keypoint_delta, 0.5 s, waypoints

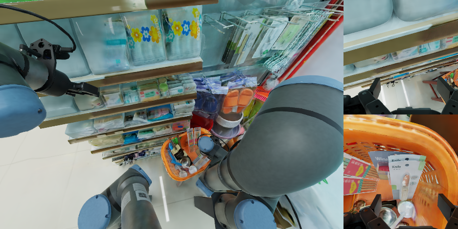R 243 853 236, 26 96 11, 56 -6 -82, 87. L -332 331 319, 1 88 48, 100 1 -4, 88. Camera 1602, 0 83 56, 100 1 0

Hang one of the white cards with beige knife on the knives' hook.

R521580509525497460472503540
